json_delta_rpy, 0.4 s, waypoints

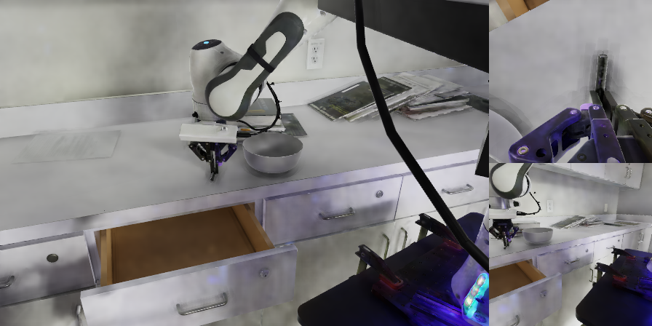R 658 185 17, 10 -9 -99, 65 76 0, 9. Camera -155 640 504, 74 -50 -45, -56 -83 0

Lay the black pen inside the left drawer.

{"arm": {"position": {"x": -49.6, "y": 33.8, "z": 50.0}, "rotation": {"roll": 0.0, "pitch": -0.1, "yaw": -5.7}, "grip": 0.00}}
